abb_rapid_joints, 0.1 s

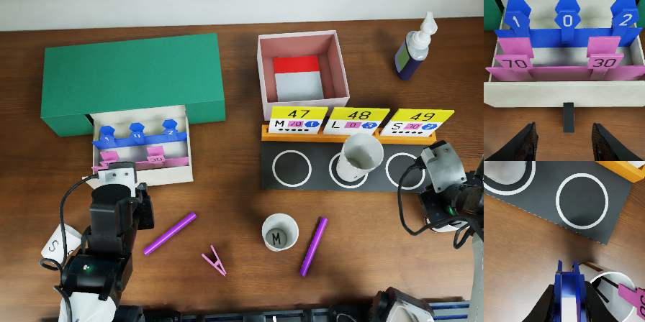R joints -26 62 55 -62 -5 -46, 222 -341 169, 38 -8 -92, 33 -92 22, 17. L joints -8 45 25 -23 -9 -6, 263 239 128, 74 6 -67, 8 -100 -1, 36. Camera 26 38 897, 35 -2 -93, -4 -100 1
T_ROB_R: MoveAbsJ [-26.1,61.7,54.9,-61.6,-5.4,-46.5], vmax, fine, tool0;
T_ROB_R: g_MoveTo 17.0;
T_ROB_L: MoveAbsJ [-7.8,44.8,25.0,-23.0,-8.9,-6.5], vmax, fine, tool0;
T_ROB_L: g_MoveTo 36.3;

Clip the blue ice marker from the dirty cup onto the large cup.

T_ROB_R: MoveAbsJ [-21.4,66.7,61.9,-63.0,-5.0,-34.9], vmax, fine, tool0;
T_ROB_R: g_MoveTo 10.8;
T_ROB_L: g_MoveTo 37.4;
